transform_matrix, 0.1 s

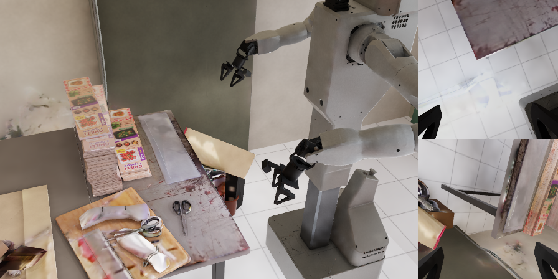R 343 -509 204, 61 19 -77, 73 23 64, 89. L 521 426 250, 41 -17 -90, -39 -92 0, 89. Base. Head 3 57. Camera 1150 1509 1321, -27 -78 -56, -94 33 0
right matrix: -0.302 0.731 0.612 0.343 0.953 0.231 0.194 -0.509 0.000 0.642 -0.767 0.204; gripper: 0.089
left matrix: 0.827 -0.389 0.406 0.521 -0.350 -0.921 -0.168 0.426 0.439 -0.003 -0.898 0.250; gripper: 0.089
base: 0.000 0.000 0.000
head: 0.047 0.992

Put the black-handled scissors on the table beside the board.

right matrix: -0.301 0.732 0.612 0.343 0.954 0.231 0.193 -0.509 -0.001 0.641 -0.767 0.204
left matrix: 0.827 -0.389 0.406 0.521 -0.351 -0.921 -0.167 0.426 0.439 -0.004 -0.898 0.250
base: 0.010 -0.001 0.000
